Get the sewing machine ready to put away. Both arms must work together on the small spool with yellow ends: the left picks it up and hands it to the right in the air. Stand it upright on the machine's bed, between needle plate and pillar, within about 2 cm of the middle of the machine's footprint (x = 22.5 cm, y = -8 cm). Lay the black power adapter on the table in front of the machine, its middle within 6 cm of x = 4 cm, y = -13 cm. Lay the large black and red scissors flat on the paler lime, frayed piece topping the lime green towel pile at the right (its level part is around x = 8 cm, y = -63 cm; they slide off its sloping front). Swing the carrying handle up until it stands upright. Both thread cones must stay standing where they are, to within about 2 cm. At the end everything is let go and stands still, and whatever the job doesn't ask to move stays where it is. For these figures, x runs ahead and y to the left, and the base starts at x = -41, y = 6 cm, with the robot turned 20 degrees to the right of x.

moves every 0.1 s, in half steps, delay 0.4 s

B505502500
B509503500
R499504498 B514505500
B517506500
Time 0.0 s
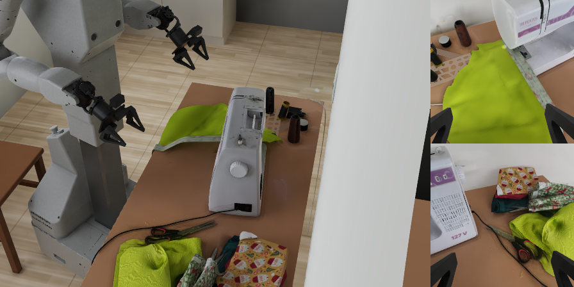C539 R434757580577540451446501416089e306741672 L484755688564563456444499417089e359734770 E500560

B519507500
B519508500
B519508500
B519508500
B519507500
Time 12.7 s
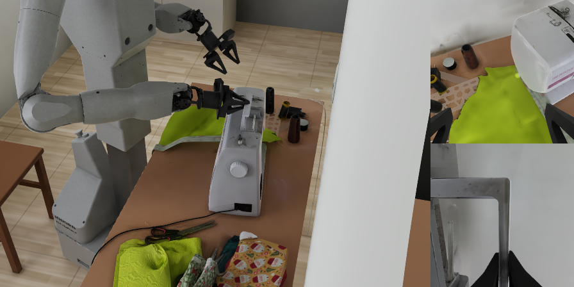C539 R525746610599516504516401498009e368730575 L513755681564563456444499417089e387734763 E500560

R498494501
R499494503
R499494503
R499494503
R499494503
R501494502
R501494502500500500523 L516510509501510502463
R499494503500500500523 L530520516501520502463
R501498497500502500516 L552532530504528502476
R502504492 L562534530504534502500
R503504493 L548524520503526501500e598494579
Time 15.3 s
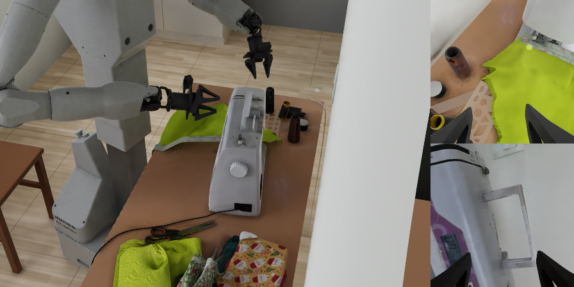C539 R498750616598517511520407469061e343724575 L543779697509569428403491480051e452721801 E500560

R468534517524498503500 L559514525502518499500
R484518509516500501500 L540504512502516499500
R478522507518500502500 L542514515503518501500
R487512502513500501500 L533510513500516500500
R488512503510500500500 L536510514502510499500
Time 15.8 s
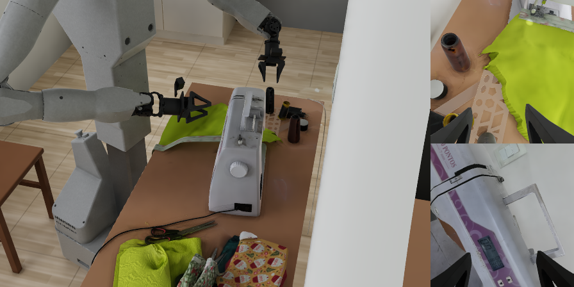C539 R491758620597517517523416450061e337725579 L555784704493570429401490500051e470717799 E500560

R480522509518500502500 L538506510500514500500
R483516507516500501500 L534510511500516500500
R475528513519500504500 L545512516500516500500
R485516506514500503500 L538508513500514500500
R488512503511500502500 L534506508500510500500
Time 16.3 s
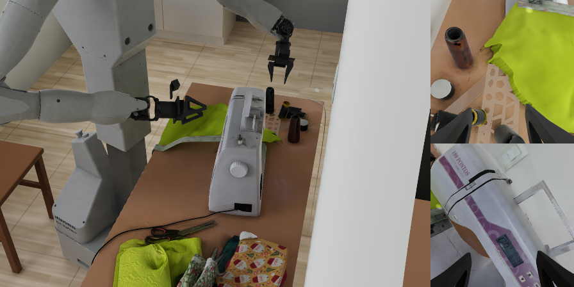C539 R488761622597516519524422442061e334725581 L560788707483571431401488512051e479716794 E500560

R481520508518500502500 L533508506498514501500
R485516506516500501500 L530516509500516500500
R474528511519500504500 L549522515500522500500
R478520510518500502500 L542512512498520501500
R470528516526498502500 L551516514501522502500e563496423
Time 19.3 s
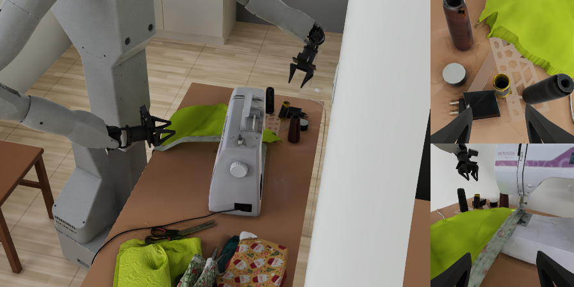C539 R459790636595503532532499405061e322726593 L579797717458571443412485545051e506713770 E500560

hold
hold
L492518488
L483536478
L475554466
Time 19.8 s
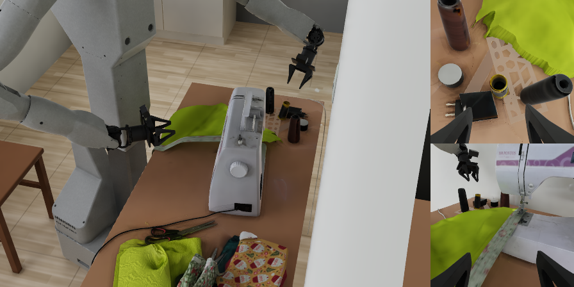C539 R459790637595503532532499405061e322726594 L578798717457570443413484546051e506713769 E500560

L471556464
L475550466
L485530479
L490522485
L493520490
L493522490
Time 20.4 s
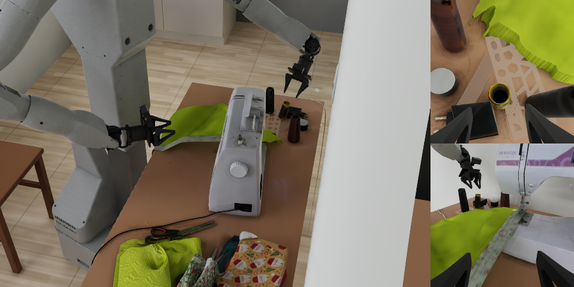C539 R459790637595503532532499405061e322726594 L573808710457570443413484546051e505717765 E500560

L492520488
L492516488
L493514493
L495512493
L494514495
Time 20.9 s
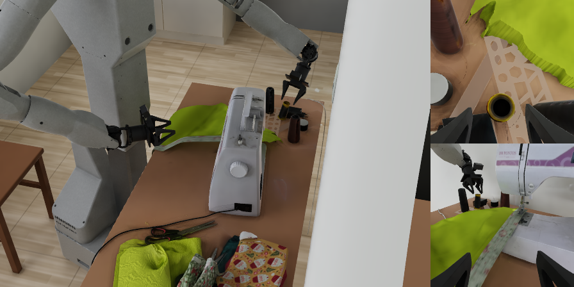C539 R459790637595503532532499405061e322726594 L571813708458570443412484546051e504719761 E500560

L494512495
L497508495
L499504498
Le503494505
hold
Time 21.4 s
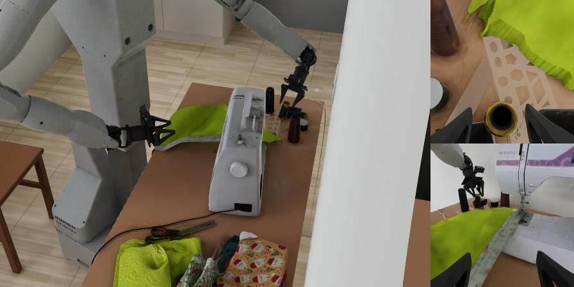C539 R459790637595503532532499405061e322726594 L570816706458570443412484546051e504720759 E500560

hold
L505496504
hold
L497504502
hold
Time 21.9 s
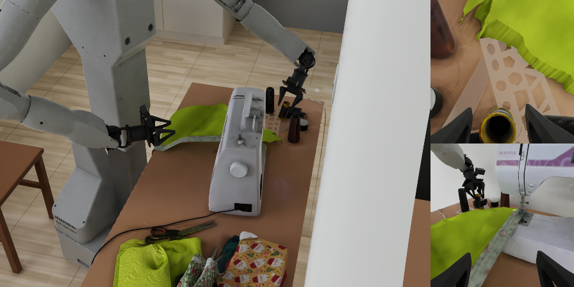C539 R459790637595503532532499405061e322726594 L569817705457570443413484546051e504720758 E500560

hold
hold
hold
L501498497500498500467
L502498499500498500467
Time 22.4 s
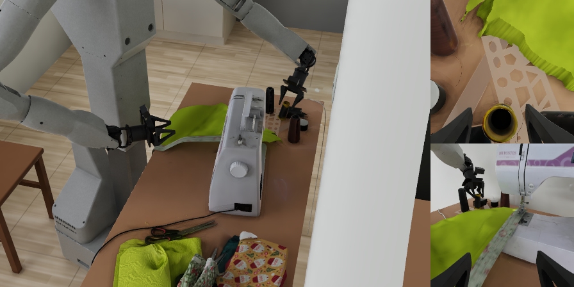C539 R459790637595503532532499405061e322726594 L570817706457570443413484546051e504720759 E500560

L498500501500500500480
L499502503502500499489
L499502503503500501489
L501500502500500500489
L498470497
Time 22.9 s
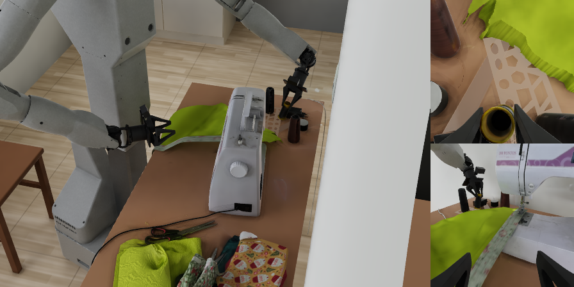C539 R459790637595503532532499405061e322726594 L570816705458570443412485546030e504720759 E500560

L495444493
L495404493
L498388501
L479382497502498499490
L462390494501498497490
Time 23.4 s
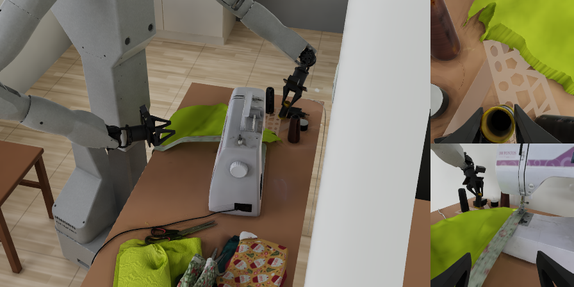C539 R459790637595503532532499405061e322726594 L569811703457570442413485546030e503717764 E500560

L433430495501498497490
L422468500502496496490
L415486500502496499490
L433494502
L440496500502498499490
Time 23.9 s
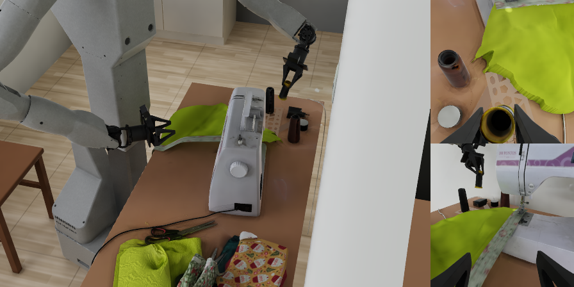C539 R459790637595503532532499405061e322726594 L565783700462570440410488543030e500707785 E500560

L441492495501492494490
L421486491499494496490e468468549
L436500502e474482532
L432506500500496500490
L423502494500494500490
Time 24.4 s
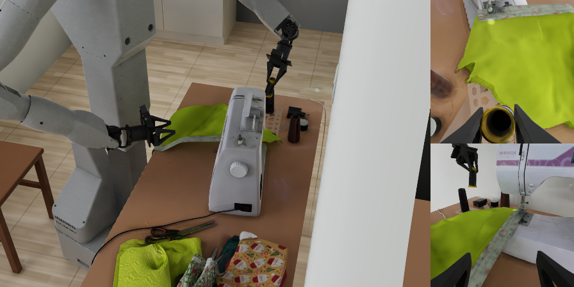C539 R459790637595503532532500405061e322726594 L549781697467571438408491538030e494699798 E500560

L413496494500494500490
L438498499
L439498496502498499490
L436498488501494497490
L420490479498494497490
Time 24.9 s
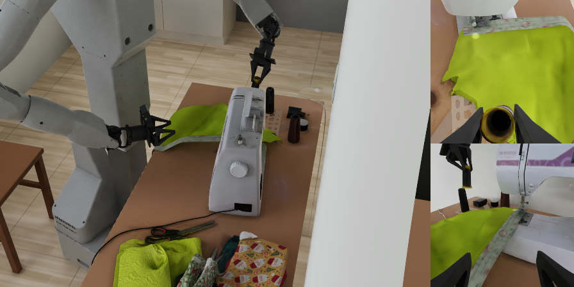C539 R459790637595503532532500405061e322726594 L533780695472571436406493533030e489692806 E500560

L436498491
L439502489502496499490
L441500477501492497490
L427494465499492498490
L441498477
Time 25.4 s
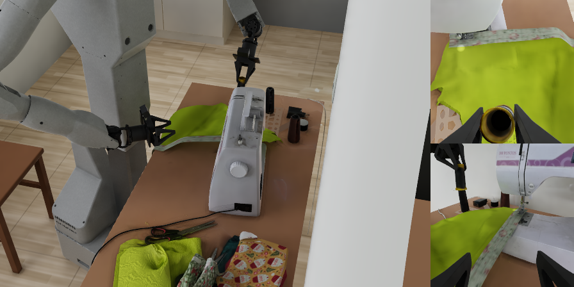C539 R459790637595503532532500405061e322726594 L518778692477571434404496529030e487686811 E500560

L446502471500496500490
L447504461499492498490e464544498
L438500448496490498490e455556494
L441500460497494502490
L452504458498494501490
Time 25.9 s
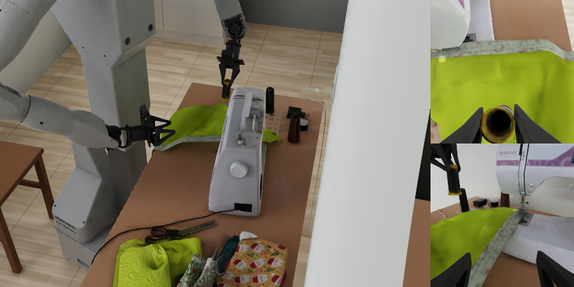C539 R459790637595503532532500405061e322726594 L506778687483573434403498523030e483688813 E500560

L462506448499492498490
L459504433497490499490
L463496443496494501490
L476498444497492499490
L480504439499492498490
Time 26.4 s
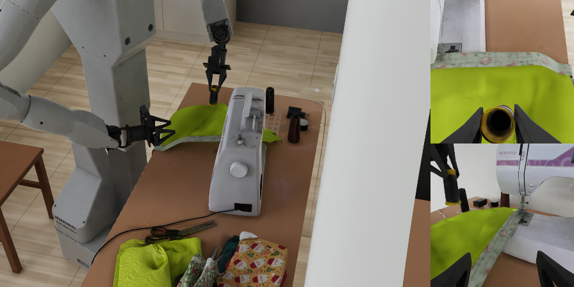C539 R459790637595503532532500405061e322726594 L495780677490574433401501515030e475698810 E500560

L474504423497490499490
L475502439496492501490
L481502440497492499490
L482508442499492498490
L484504438499492498490
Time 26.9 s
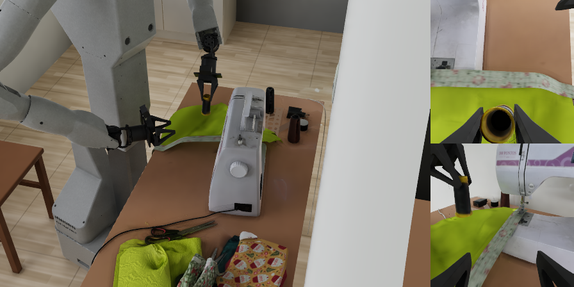C539 R459790637595503532532500405061e322726594 L486782663494573432400500509029e468713803 E500560

L479500444497494502490
L490500464e479532469
L495502472499496498490
L495504475
L493504476500496500490
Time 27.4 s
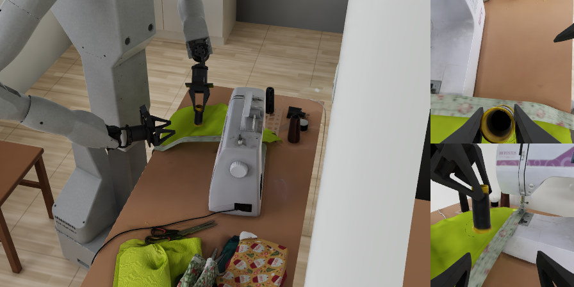C539 R459790637595503532532500405061e322726594 L480783650497572431400499503029e462725793 E500560

L494500477
L496500481
L498500482
L498502482499496498490
L498500482
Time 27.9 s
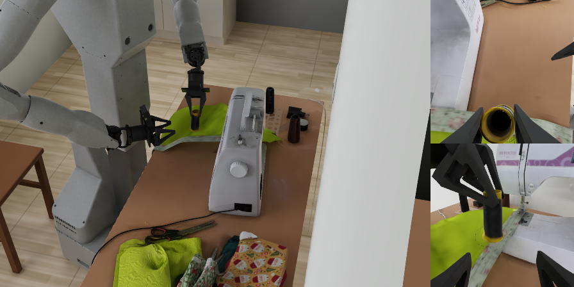C539 R459790637595503532532500405061e322726594 L479784644499572431400500500029e458730788 E500560

L495500489e503506491
L497500495
L503498498
L507500500
L506500498
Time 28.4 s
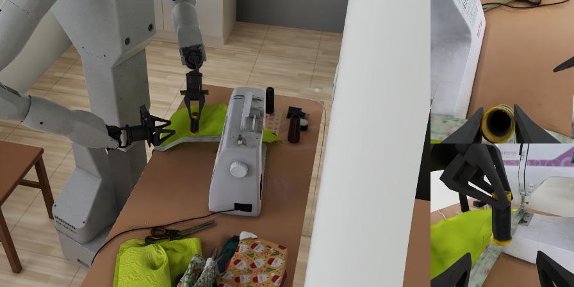C539 R459790637595503532532500405061e322726594 L477785641501572430400500499029e456732785 E500560

hold
hold
hold
hold
R521502505
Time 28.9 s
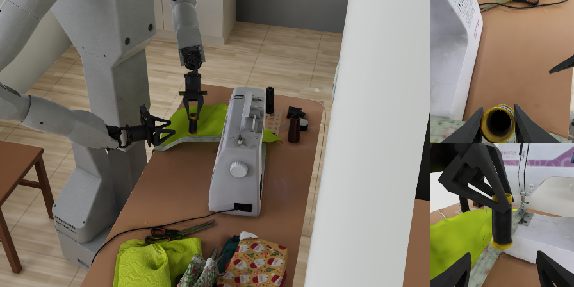C539 R459790637595503532532500405061e322727594 L477785641501572430400500499029e457732785 E500560

R541502513
R557502524
R564498519
R556498518
R538500513
R528502510
R526502509
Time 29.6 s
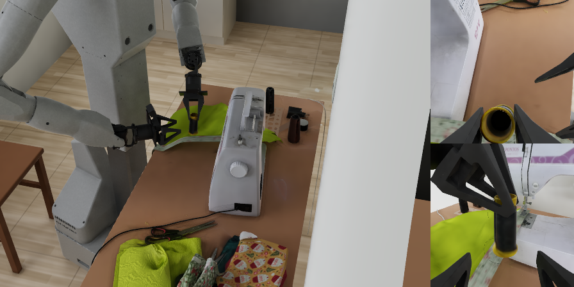C539 R467790640595503532532500405061e326730597 L477785641501572430400500499029e457732785 E500560

R523502506
R521500505
R513498505
R513500505
R513502505
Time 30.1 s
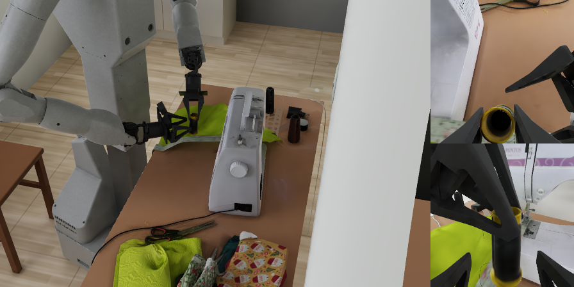C539 R474791643595503531531501405061e332735600 L477785641501572430400500499029e457732785 E500560

R516502506
R515500504
R509500503498498501461
R504502502498498501461
R502502499499498498474
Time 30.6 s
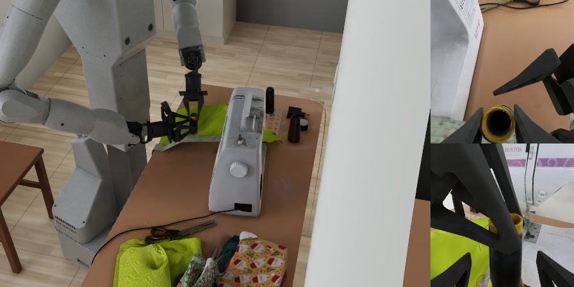C539 R478791644595502531531501405061e334736601 L477785641501572430400500499029e457732785 E500560

R499500503499498498490
R499500503500498500491
R499500503498498501491
hold
Re497502507
